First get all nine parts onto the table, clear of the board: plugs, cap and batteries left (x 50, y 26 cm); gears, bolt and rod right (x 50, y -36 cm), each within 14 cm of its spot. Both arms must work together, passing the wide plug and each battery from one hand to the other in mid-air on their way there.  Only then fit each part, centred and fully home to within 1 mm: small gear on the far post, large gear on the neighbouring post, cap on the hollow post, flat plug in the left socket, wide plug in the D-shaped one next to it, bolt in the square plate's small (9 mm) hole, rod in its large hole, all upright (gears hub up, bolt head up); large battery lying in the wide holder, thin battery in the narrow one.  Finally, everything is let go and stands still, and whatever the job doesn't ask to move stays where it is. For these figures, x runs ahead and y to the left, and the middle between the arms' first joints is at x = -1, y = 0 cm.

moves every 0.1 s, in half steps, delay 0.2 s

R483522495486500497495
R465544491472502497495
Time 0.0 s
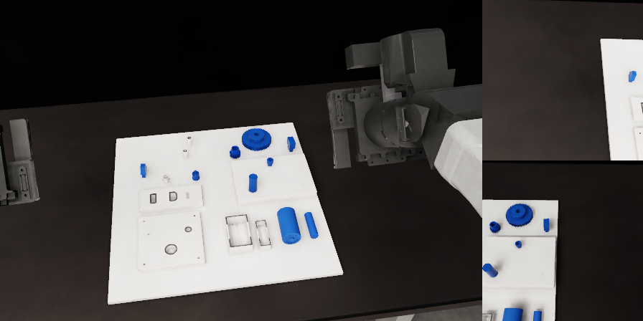C545 R547624375489567573599499516074 L425624353488568573599500516073

R452566487458502494491
R448592476445504492500
R456604463439508488491
R464602456438510486500
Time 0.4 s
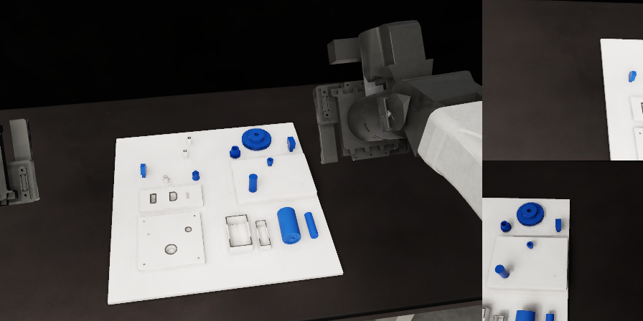C545 R540626377487571569598501518063 L425624353488568573599500516073

R464594456439508486492
R462588456441508487500
R465582457445508488494
R470574454447508488500
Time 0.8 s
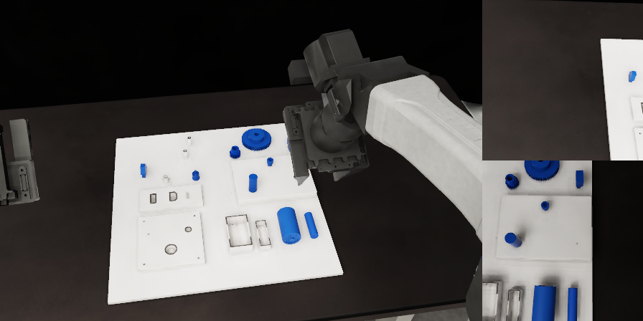C545 R532638375489587549598502518053 L425624353488568573599500516073

R482560456455506489500
R487550459461506491500
R493538462469504492500
R494530466475502493500
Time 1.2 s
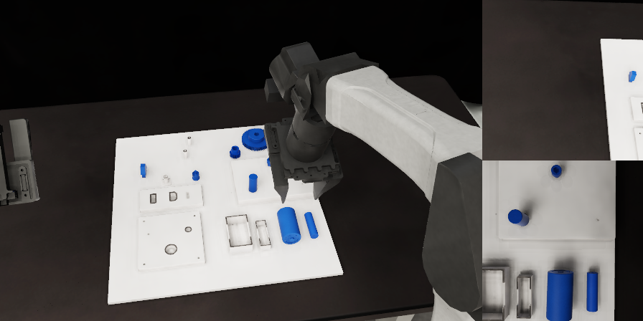C545 R526647374494594533599501515050 L425624353488568573599500516073

R496524469479502494500
R497522471481500494500
R499522471483500495500
R499522473483500495500
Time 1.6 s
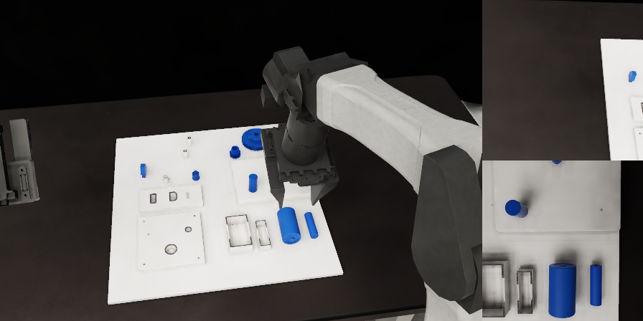C545 R525649372495596528599501514050 L425624353488568573599500516073

R501524474483500495500
R501524474483500495500
R501520476484500497500
R499512482490500498500
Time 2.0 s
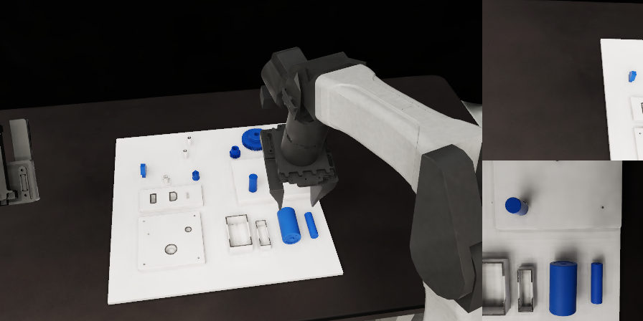C545 R525649372496596527599501514050 L425624353488568573599500516073

R500504490
R499502496
hold
hold
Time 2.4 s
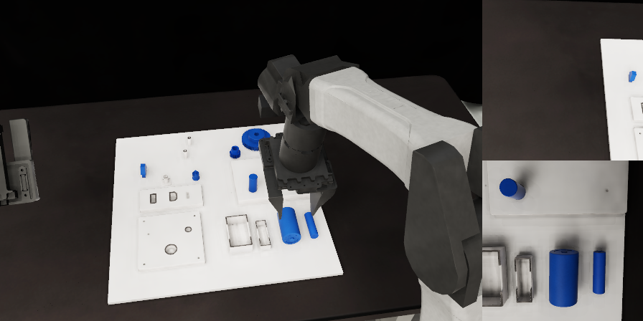C545 R525651369497598521599500514050 L425624353488568573599500516073

hold
R500518522500504500500
R500534545500506498500
R498548565502508500500
R493548578506508501500
R497526571511508504500
R498522563515506505500
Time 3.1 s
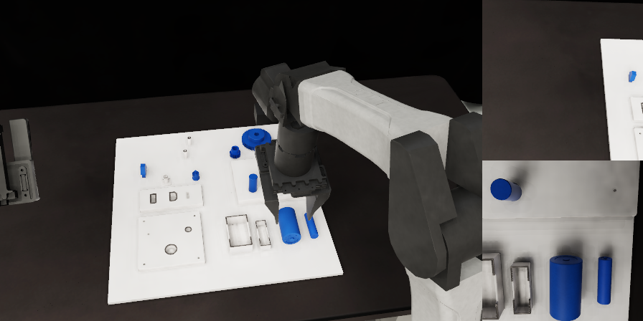C545 R524658371500599515599498514050 L425624353488568573599500516073

R499524551515504505500
R499532547513504505500
R503534539512504502500
R504538531510504502500
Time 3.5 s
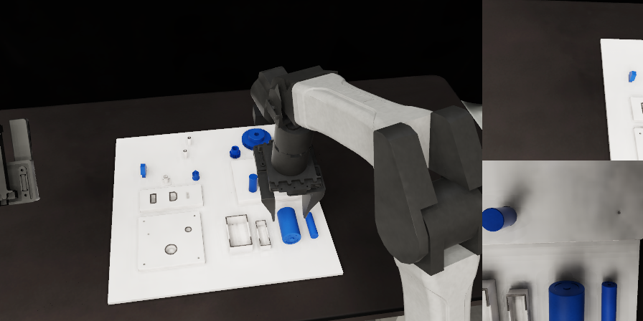C545 R523662376499599517599499512050 L425624353488568573599500516073

R507534526508504501500
R507534526508504501500
R507532526506504501500
R508532524506504501500
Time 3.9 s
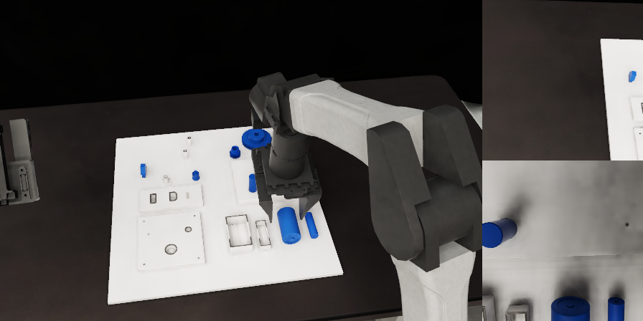C545 R523666378499598518599499512050 L425624353488568573599500516073

R508526524506504501500
R510526522506504501500
R510526522506504501500
R510524520506504501500
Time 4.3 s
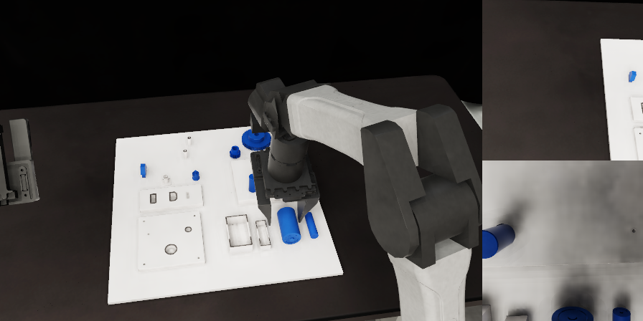C545 R522668379499598519599499512050 L425624353488568573599500516073

R511520518506502501500
R511516518506502501500
R511512518506502501500
R511512518506502501500
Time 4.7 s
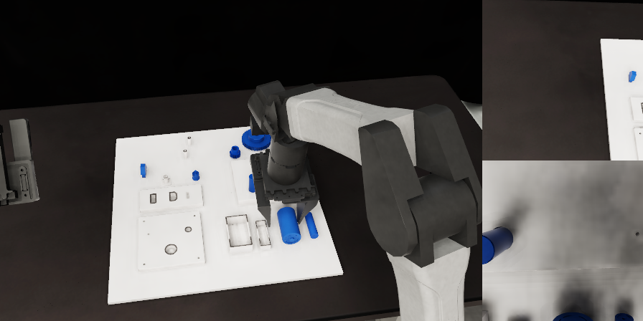C545 R522670379498598519599499512050 L425624353488568573599500516073

R511512518
R509510516
R506506511
R501504504
